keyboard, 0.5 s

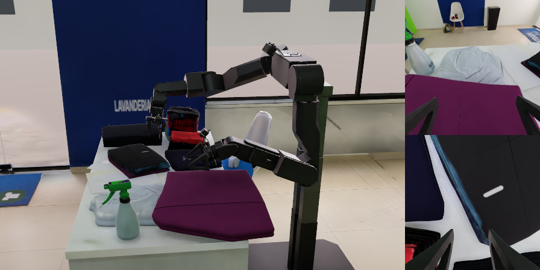R -234 743 2026, -12 97 -23, -98 -15 -11, 44. L -46 677 1563, -94 34 -8, -9 0 100, 99. Camera 853, 0 34 94, 100 0 0

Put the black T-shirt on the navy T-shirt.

R> d7 f20 s18 q14 l3
